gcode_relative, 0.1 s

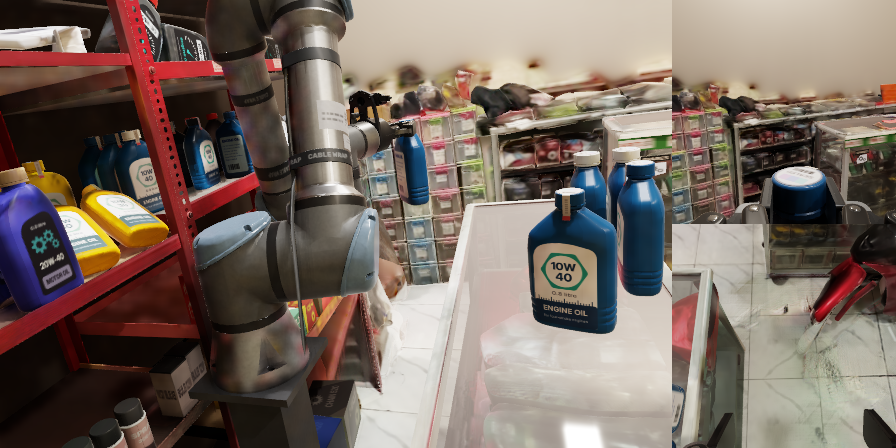R 376 -456 408, 46 -2 -89, -1 -100 2, 87. L 592 245 275, 94 -33 0, -33 -94 -3, 37. Camera -551 8 391, 89 36 -28, 32 -93 -16

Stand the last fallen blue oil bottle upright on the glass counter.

T2 G91 G1 X-23.3 Y-26.6 Z-7.8 A0.1 B0.0 C-5.2 S0.4
